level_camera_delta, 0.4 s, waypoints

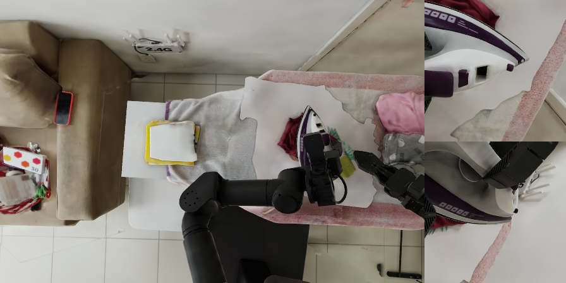R 492 907 -11, -55 60 59, 73 0 68, 0. L 373 895 21, 33 86 38, 89 -42 19, 47. Camera 1089, 0 100 4, 100 0 0

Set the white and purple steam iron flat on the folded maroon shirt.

R484489531499493499500 L505513510470490488456
